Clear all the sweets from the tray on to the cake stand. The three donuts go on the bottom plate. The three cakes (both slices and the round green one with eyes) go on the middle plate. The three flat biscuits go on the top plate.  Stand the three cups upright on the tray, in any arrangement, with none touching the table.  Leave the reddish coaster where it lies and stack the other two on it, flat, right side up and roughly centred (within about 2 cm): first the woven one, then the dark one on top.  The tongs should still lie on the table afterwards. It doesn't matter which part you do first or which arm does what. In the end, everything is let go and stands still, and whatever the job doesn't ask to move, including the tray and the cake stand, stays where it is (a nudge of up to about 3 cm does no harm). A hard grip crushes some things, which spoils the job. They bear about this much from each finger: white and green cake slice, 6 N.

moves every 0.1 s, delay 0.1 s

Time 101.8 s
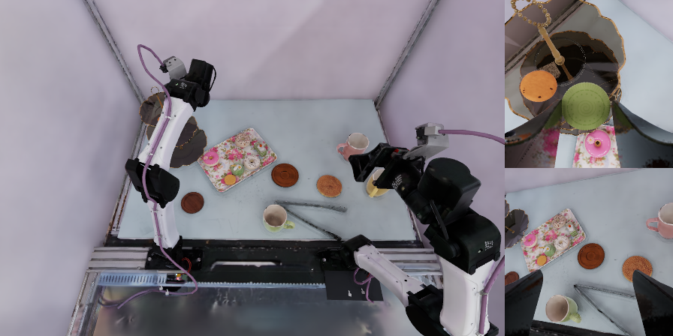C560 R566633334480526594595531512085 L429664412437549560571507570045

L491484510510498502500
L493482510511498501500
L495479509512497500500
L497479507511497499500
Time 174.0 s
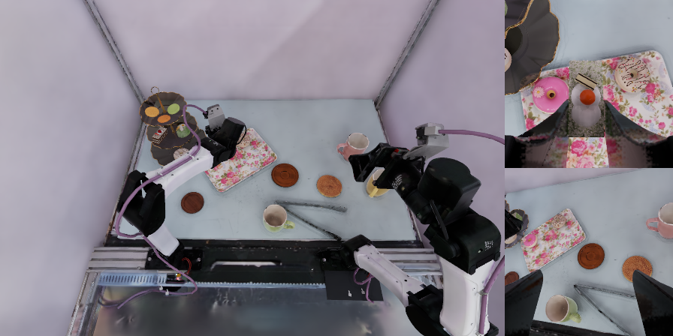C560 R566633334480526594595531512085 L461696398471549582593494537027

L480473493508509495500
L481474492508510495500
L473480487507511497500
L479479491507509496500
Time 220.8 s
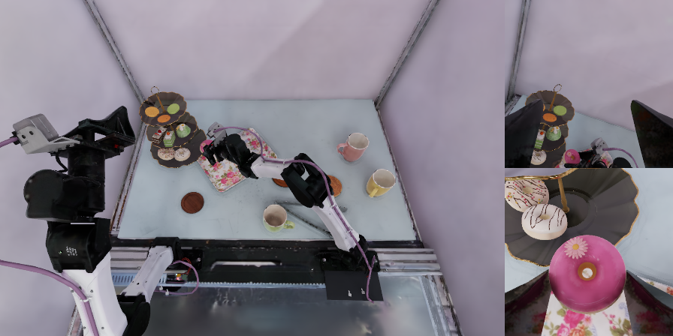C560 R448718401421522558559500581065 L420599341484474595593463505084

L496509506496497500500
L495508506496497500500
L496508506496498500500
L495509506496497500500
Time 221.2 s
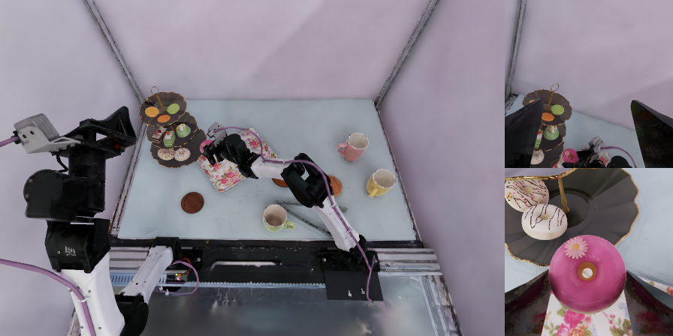C560 R448718401421522558559500581065 L420599341485474595593463504084

L496508506496498500500
L499509506496499500500
L499509506496499500500
L499509506496499500500
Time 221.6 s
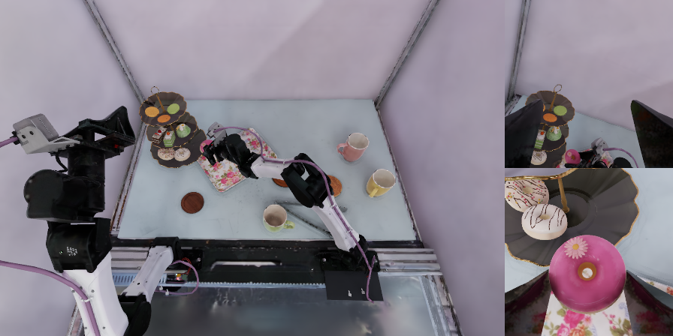C560 R448718401421522558559500581065 L420599341484474595593464505084

L496509506496497500500
L494508506496496500500
L494509506496496500500
L494508506496496500500
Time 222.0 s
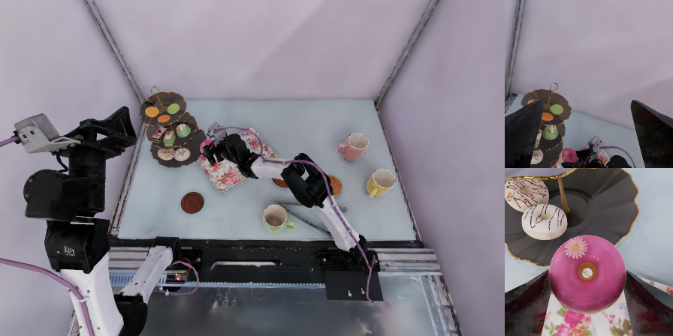C560 R448717401421522558559500581065 L420599341486474595593463504084

L495508506496497501500
L495508506496497501500
L495508506496497501500
L497508506496498500500
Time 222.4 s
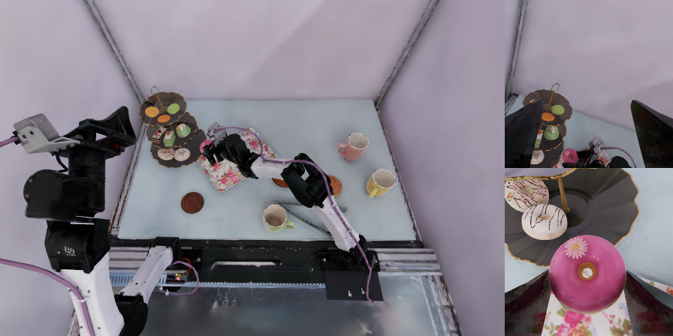C560 R448717401421522558559500581065 L420599341484474595593463505084

L498508506496498500500
L498508506496499500500
L496508506496498500500
L494508506496496501500
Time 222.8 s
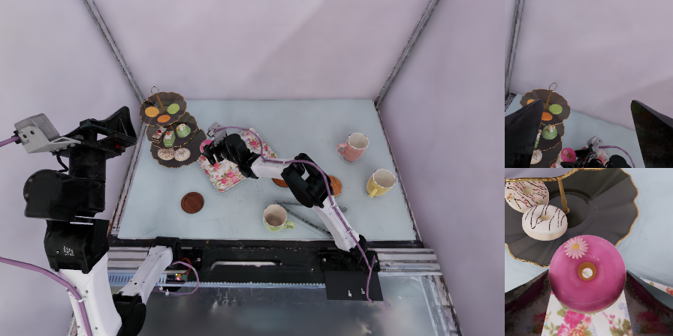C560 R448717401421522558559500581065 L420599341485474595593463504084

L497508506496498501500
L500508506496500500500
L497508506496498500500
L496508506496498500500
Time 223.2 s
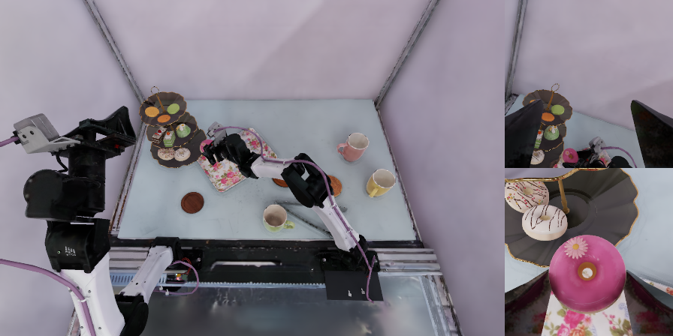C560 R448717401421522558559500581065 L420599341485474595593463505084

L497508506496498500500
L497508506496498500500
L499509506496499500500
L497509506496498500500
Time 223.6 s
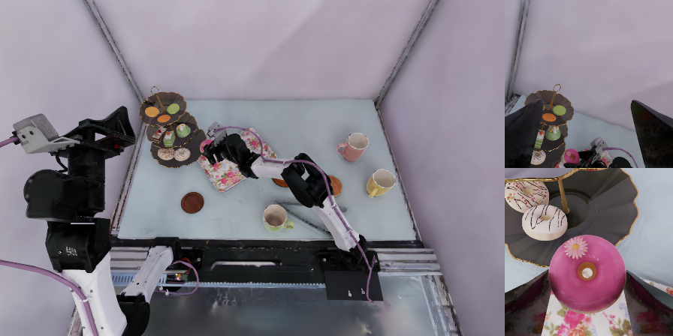C560 R448717401421522558559500581065 L420599341484474595593463505084

L496508506496497500500
L495508506496497500500
L495508506496497500500
L494508506496497500500
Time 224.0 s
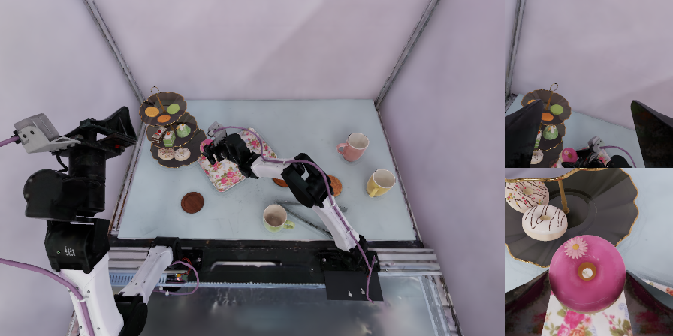C560 R448717401421522558559500581065 L420599341485474595593463504084

L496508506496497500500
L498508506496498500500
L499509506496499500500
L495508506496497500500
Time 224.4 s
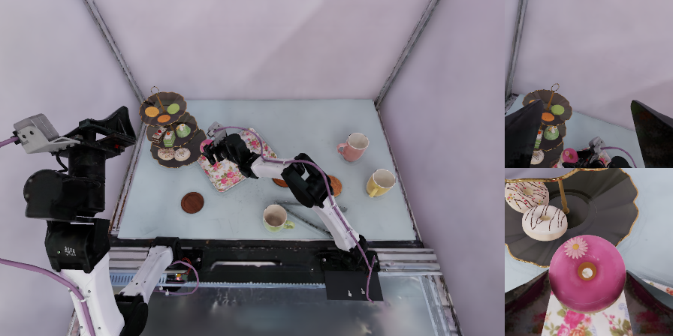C560 R448717401421522558559500581065 L421599341486474596593463503084

L492508506496495501500
L494508506496496501500
L498508506496498501500
L497508506496498501500
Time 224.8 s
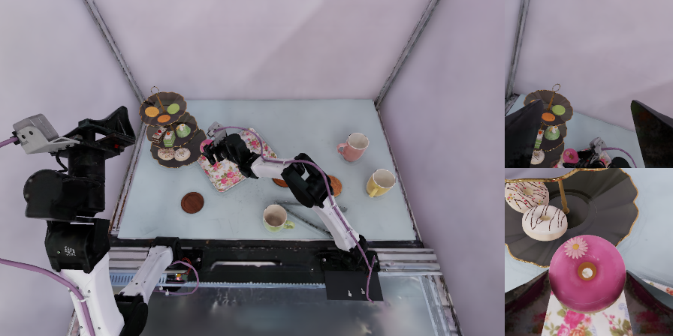C560 R448717401421522558559500581065 L420599341484474595593462505084

L495508506496497501500
L494508506496496501500
L496508506496497501500
L498508506496499501500
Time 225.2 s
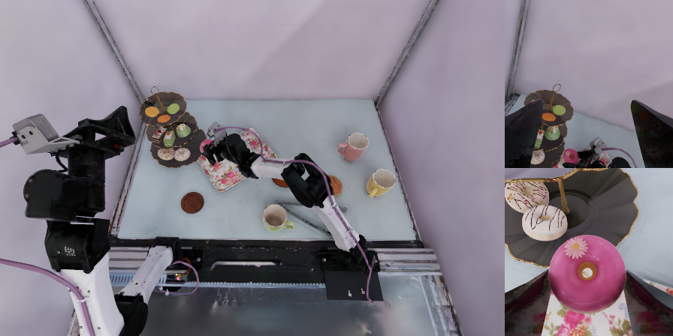C560 R448717401421522558559500581065 L420600341484474595592462505084

L496508506496498501500
L495508506496497501500
L498508506496499501500
L500508506496500500500
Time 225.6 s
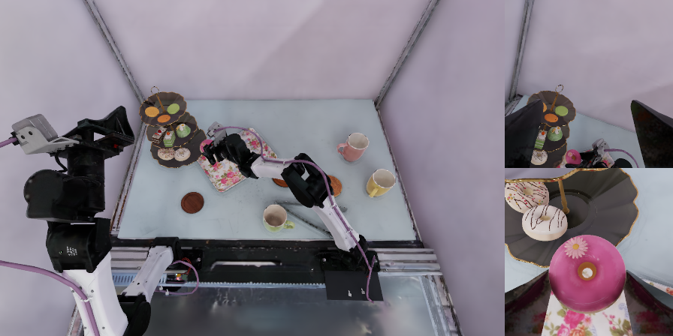C560 R448717401421522558559500581065 L419599341482474595593463507084

R493499508500496500500 L500508506496500500500
R486498516500493500500 L500509506496499500500
R477498523500491500500 L499509506496499500500
R473510526499490498500 L498509506496498500500
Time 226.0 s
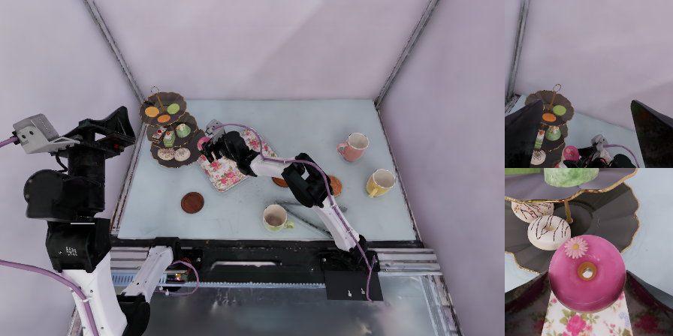C560 R445711403419517556557500582065 L420599341485474595593463504084

R476536521495492493500 L492508506496495501500
R476548515494494492500 L492508506496495501500
R480550507494496492500 L493508506496496501500
R483546501495496493500 L495508506496497501500
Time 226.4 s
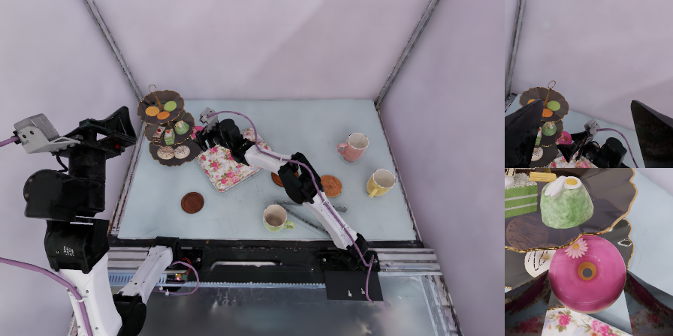C560 R438709413416514553553500585065 L420600341485474595593462505084

R490546497495497493500 L497508506496498501500
R493547495495497494500 L499508506496499501500
R495545493496497494500 L499508506496499500500
R495542494496497494500 L497508506496498500500
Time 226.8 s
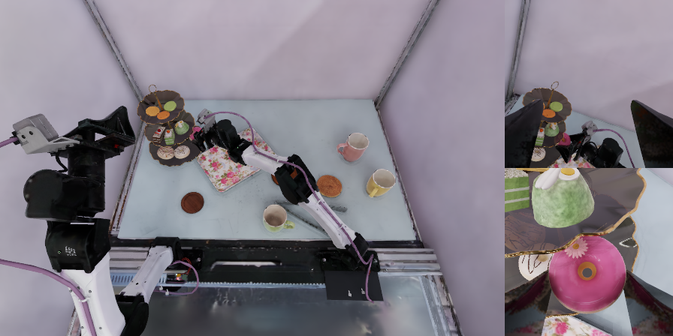C560 R436713414416516552553500585065 L420599341484474595593463505084

R495537494497498495514 L496508506496497501500
R495534494497498495513 L495508506496497501500
R495531494497498496511 L495509506496497501500
R495530494497498496500 L495508506496497501500
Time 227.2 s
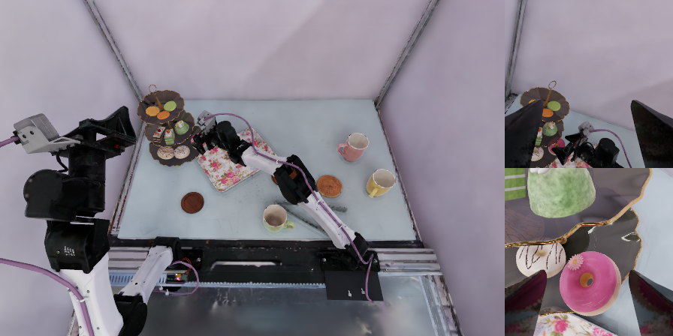C560 R436716414416517551552501585077 L420599341485474595593463505084

R496530495497498496500 L497508506496498501500
R496530495497498496500 L498508506496499500500
R496524495498498497500 L498508506496499500500
R495517496499498498500 L498508506496499500500
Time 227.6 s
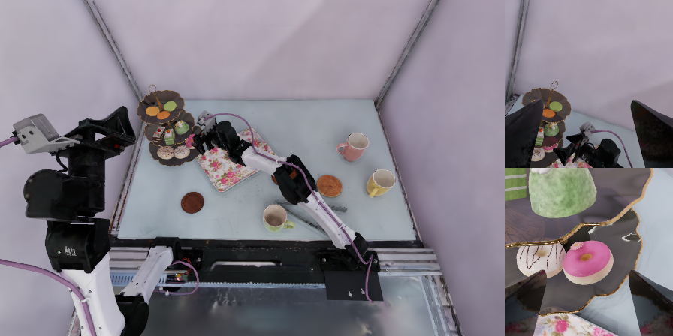C560 R435716414416517551552501585077 L419599341484474595593463505084

R500515493499498498500 L498509506496499500500
R506513490499498498500 L499508506496499500500
R517510483499498497500 L498509506496499500500
R526501479499498498500 L498509506496498500500
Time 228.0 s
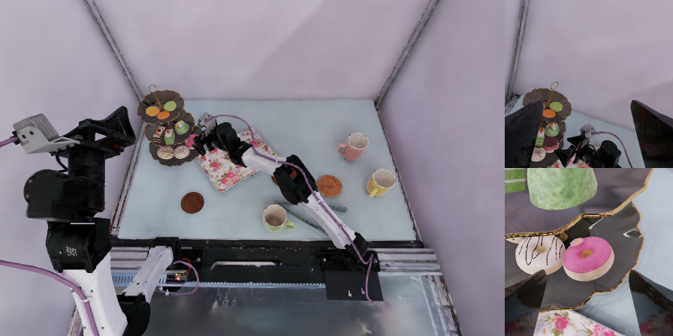C560 R437719413416519551552501585077 L420599341484474595593463505084

R535484476 L496509506496497500500
R539472476504498503500 L496509506496497500500
R545470471504499503495 L494508506496496500500
R550474468502500501495 L493508506496496501500
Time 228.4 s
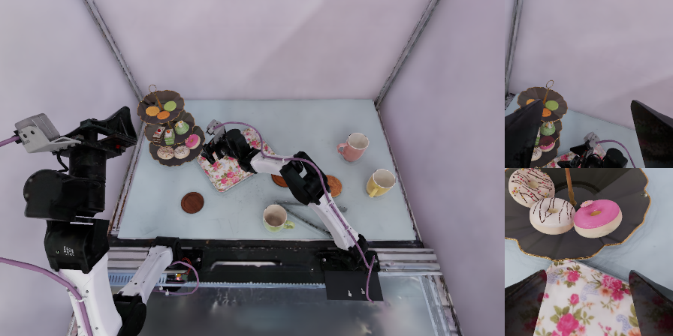C560 R448718403416523549551502586077 L421599341486474596593463503084

R551480461499500497494 L495508506496497501500
R549483455496501495494 L496508506496498501500
R547487452494501493495 L500508506496500501500
R549494450492502491494 L501508506496501501500
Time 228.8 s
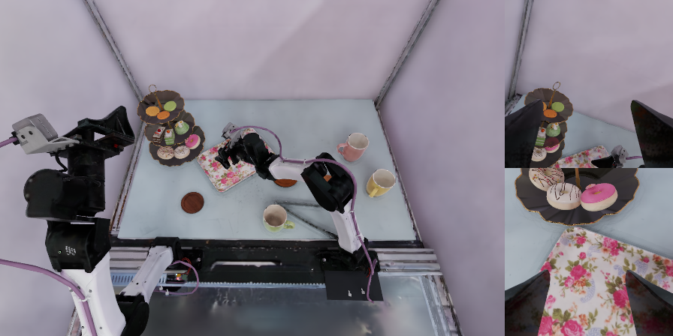C560 R464709390417524550552502585070 L419600341482474595593463507084

R552505449490504488494 L502508506496501500500
R553514447488505485494 L502508506496501500500
R554518446487505483494 L501507506497500500500
R555519446486506482494 L499507505497499500500
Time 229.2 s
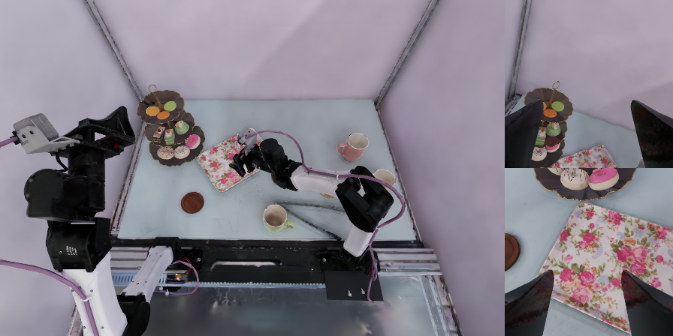C560 R479700375419529551554502584062 L419600341484474595593463506084

R556520445485507481494 L498507505497498500500
R557522444484507480494 L496507505497498501500
R556525441483507479494 L497507505497498501500
R558528441482507477494 L497507505497498501500
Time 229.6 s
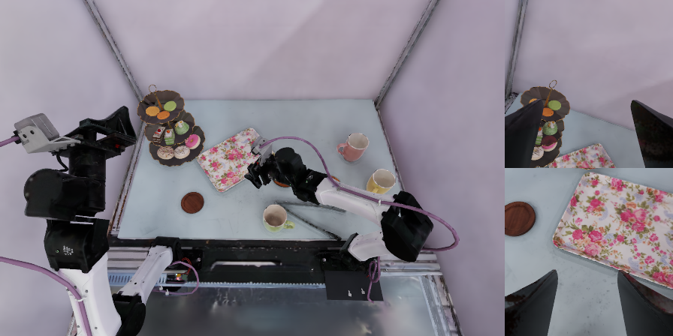C560 R494693360424538552557502582054 L419600341483475595592462506084

R560533441481507476494 L501507505497500501500
R562537443481507475494 L501507505497500501500
R557548452483507475494 L499507505497499501500
R552556459484507475494 L497507505497498501500
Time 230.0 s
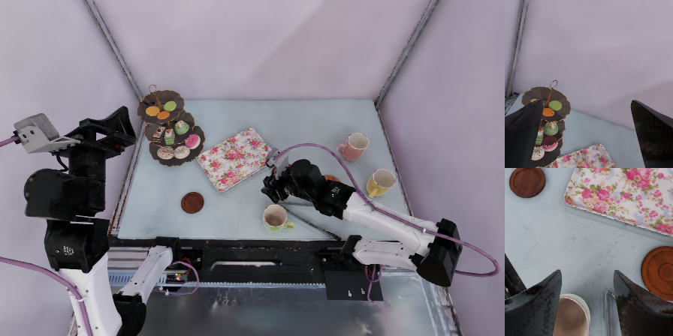C560 R507690343429549551560503580046 L420600341484475595593462505084

R538560474487506478494 L497507505497498501500
R527558485489505481494 L497507505497498501500
R518545493492504486494 L498507505497499501500
R512533496494503489494 L498507505497499501500
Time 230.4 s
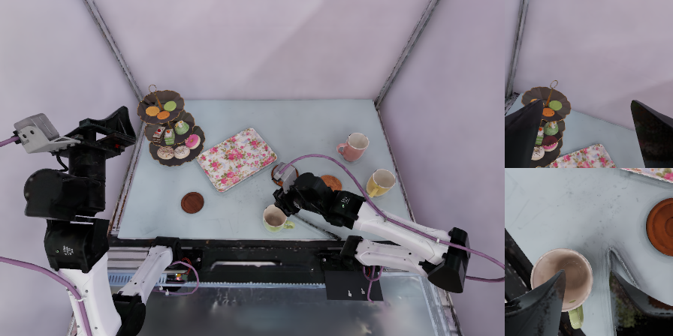C560 R516700335438561549562501578039 L420600341484475595592462506084

R508524497495503491500 L498507505497499501500
R507521498495502492500 L501507505497501500500
R507521497495502492500 L502507506497501500500
R507521497495502492500 L502507505497501500500
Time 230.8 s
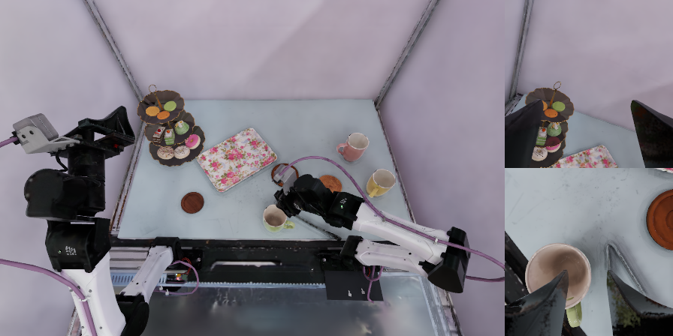C560 R517701335439562549563501578034 L419600341482475595593463507084

R507521497495502492500 L502507506497501500500
R507521497495502492500 L500507505497500500500
R507521497495502492500 L498507505497499500500
R507521497495502492500 L498507505497499500500
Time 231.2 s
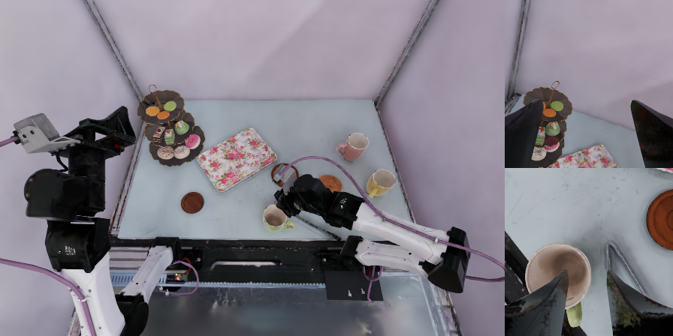C560 R517702335439562549563501577034 L419600341484475595593463506084

R507520497496502492500 L499507505497499500500
R506516497497501494500 L500507505497500500500
R504509498498500496500 L500507505497500500500
R502503500 L499507505497499500500
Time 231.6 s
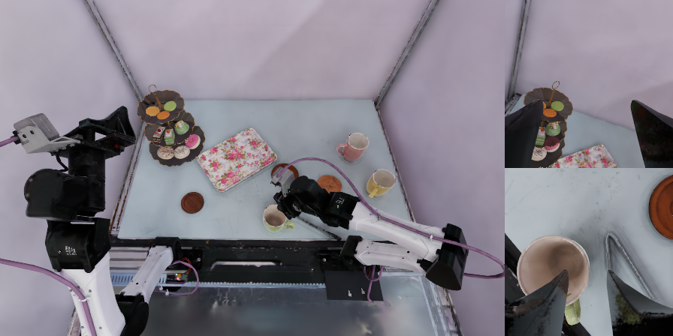C560 R519706334443567548564500577034 L419600341484475595593463506084

R501502500 L499507505497499500500
L499507505497499500500
L498507505497499500500
L497507505497498500500
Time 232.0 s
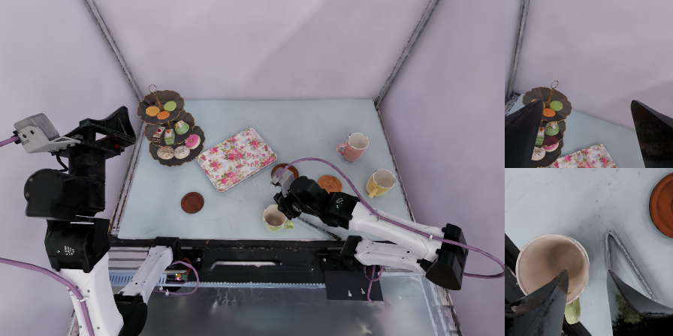C560 R519706334444568547564500577034 L420600341484475595593463506084

L498507505497499500500
L499507505497499500500
L499507505497499500500
L499507505497500500500
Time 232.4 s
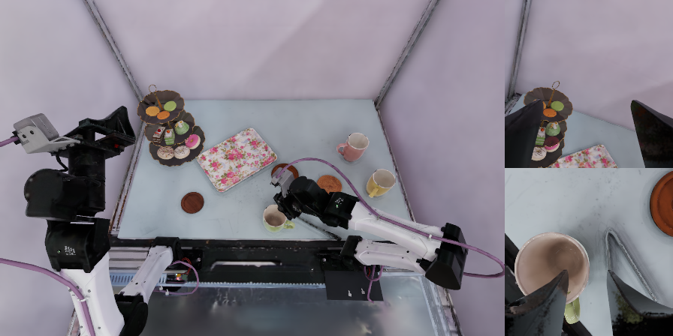C560 R519707334445569547564500577034 L419600341483475595593463506084

R500498501 L499507505497499500500
R500498501 L499507505497499500500
R499498501 L501507505497501500500
R499498500 L499507505497499500500
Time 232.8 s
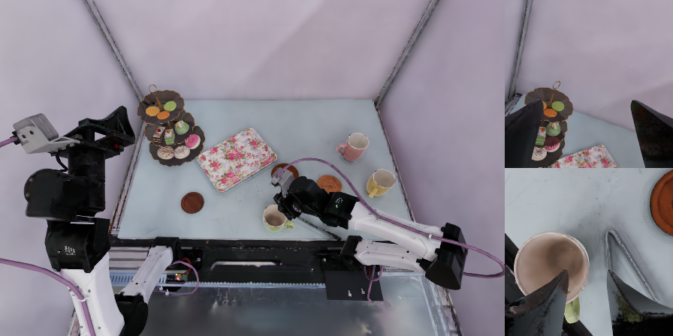C560 R519707334445569547564500577034 L419600341484475595593463506084

R499498500 L497507505497498500500
R499498501 L500507505497500500500
R499498501 L499507505497500500500
R499498501 L498507505497499500500
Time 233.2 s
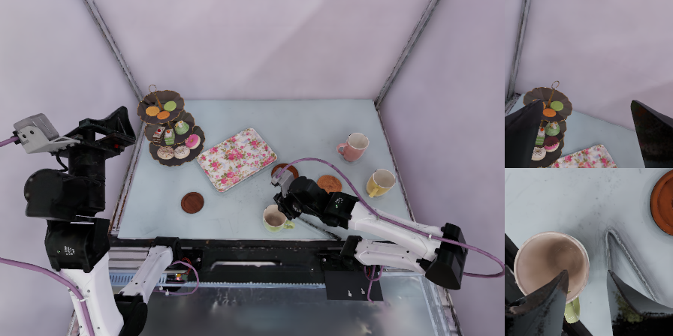C560 R519707334445569547564500577034 L419600341483475595593463506084

R499498501 L500507505497500500500
R499498501 L503507506497502500500
R496506502 L503507506497501500500
R493514502 L501507505497501500500
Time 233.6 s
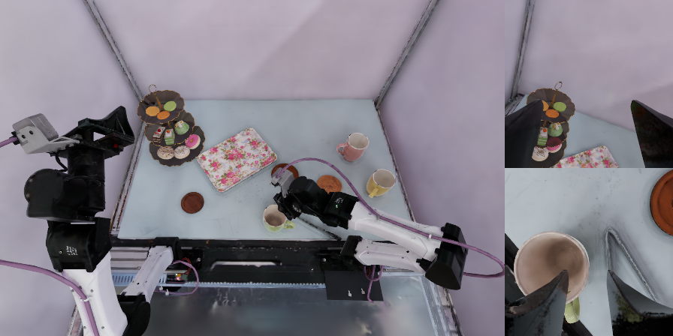C560 R519707334445569547564499577034 L418600341482475595593463508084

R492521503 L501507505497500500500
R492522504 L498507505497499500500
R491516504502500503500 L499507505497499500500
R489509505503500505500 L498507505497499500500
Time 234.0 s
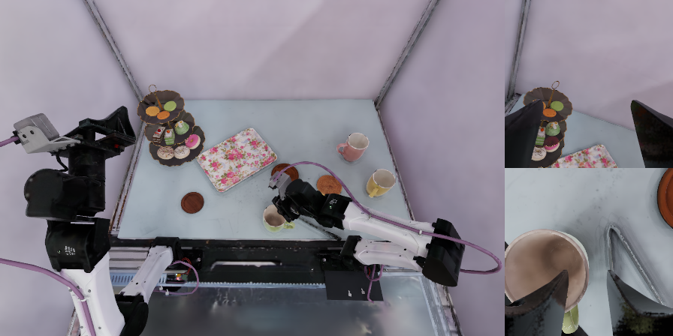C560 R519714334447572545564499577034 L419600341484475595593463506084

R490506505503500505500 L499507505497499500500
R491506504503500504500 L498507505497499500500
R492506504502500504500 L499507505497499500500
R493507503502500503500 L498507505497499500500
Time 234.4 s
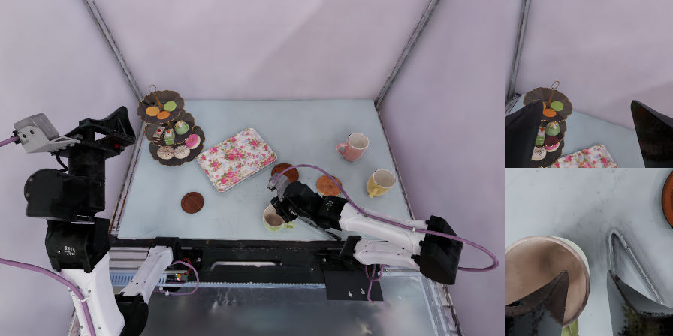C560 R518718335446571546564499577034 L419600341484475595593463506084

R493506503502500503500 L499507505497499500500
R494504503502500503500 L498507505497499500500
R495503502501500503500 L499507505497499500500
R496501501 L498507505497499500500
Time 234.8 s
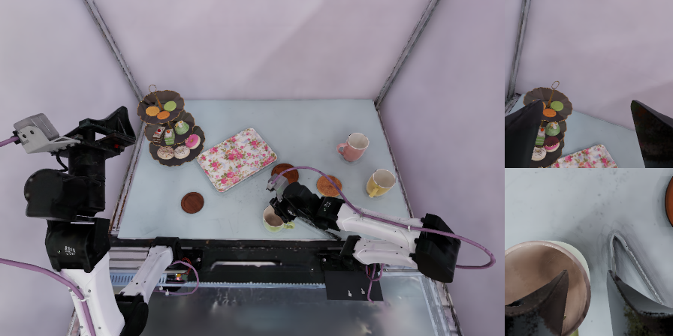C560 R517719336446570546564499577034 L419600341484475595593463506084

R497501501 L499507505497499500500
R497500501 L498507505497499500500
R497501501 L499507505497499500500
R497500501 L498507505497499500500
R497500501 L499507505497499500500
R497500500 L498507505497499500500
R497500501 L499507505497499500500
R497500501 L498507505497499500500
R497500500 L499507505497499500500
R497500501 L498507505497499500500
R497500501 L499507505497499500500
R497500501 L498507505497499500500
R497500501 L499507505497499500500
R497500501 L498507505497499500500
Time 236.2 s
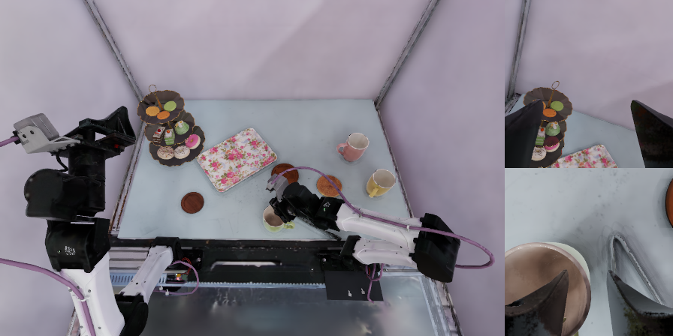C560 R517720336445570546564499577034 L419600341484475595593463506084

R498500500 L499507505497499500500
L499507505497499500500
L499507505497499500500
L498507505497499500500
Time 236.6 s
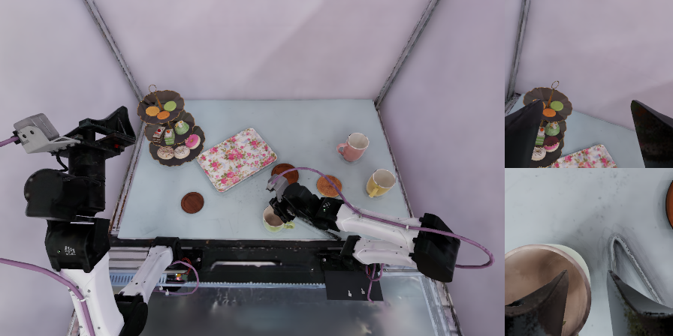C560 R516720336445569547564500577034 L419600341484475595593463506084

L497507505497498501500
L498507505497499501500
L500507505497500500500
L500507505497500500500
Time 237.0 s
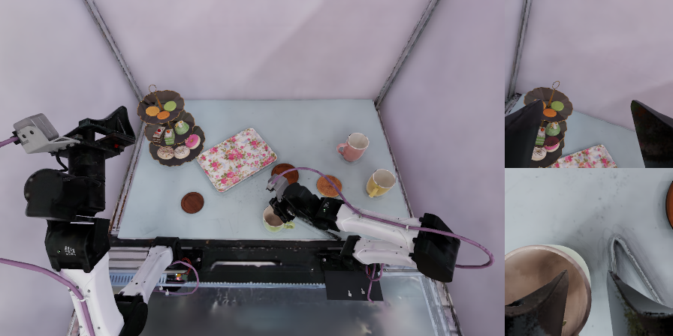C560 R516720336444569547564500577034 L419600341483475595593463507084

L500507505497500500500
L501507505497500500500
R499499500500500500467 L501507505497500500500
R499499500501500500467 L499507505497500500500
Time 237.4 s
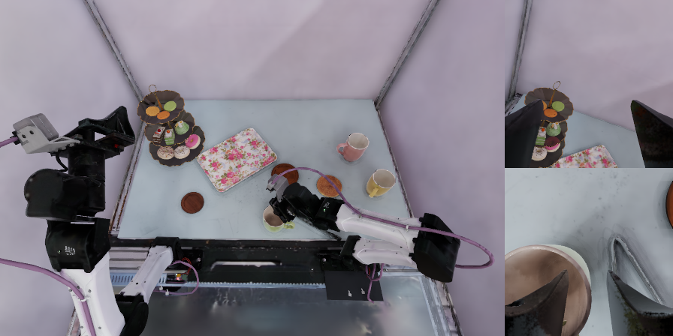C560 R516720336444569547564500576028 L419600341483475595593463506084

R500500500501500500479 L497507505497498501500
R501500500500500499491 L497507505497498501500
R501501500500500499491 L502507506497501500500
R501501500500500499491 L501507505497501500500
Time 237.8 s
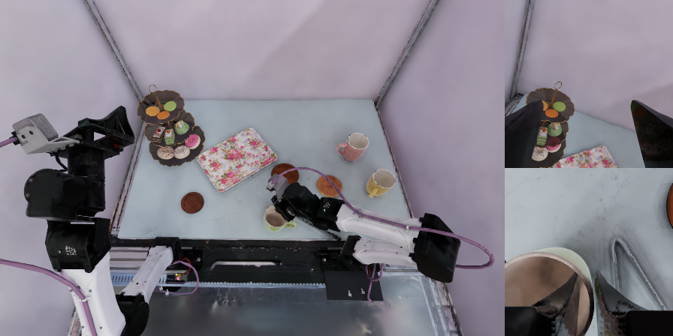C560 R516720336444568547564500577011 L419600341483475595593463507084

R500489500 L498507505497499500500
R499478501 L499507505497500500500
R498459502 L501507506497500500500
R494441505 L502507506497501500500
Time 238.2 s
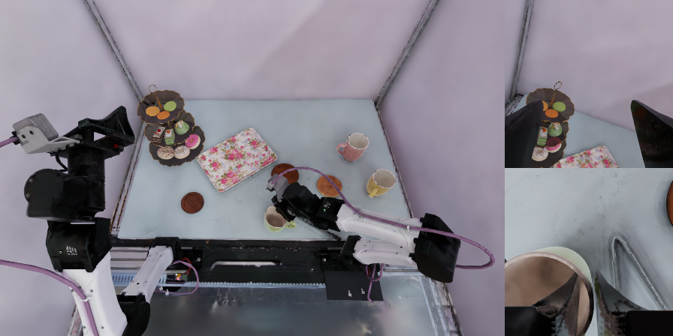C560 R517719335445570546564500576010 L418600341482475595593463508084

R479430519503500503492 L501507505497501500500
R466430531504500504492 L498507505497499500500
R462451538503500503493 L497507505497498500500
R463472539 L501507505497501500500
